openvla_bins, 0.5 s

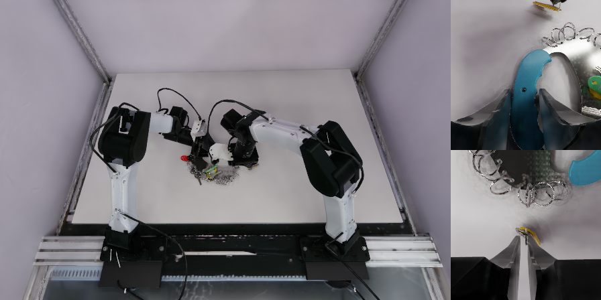R 78 49 899, -15 53 83, -20 -84 50, 3. L -38 1 957, 96 27 7, -20 83 -52, 28. Camera 853, -3 -49 -87

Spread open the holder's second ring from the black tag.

122 132 133 128 128 128 0 128 128 128 128 128 128 0
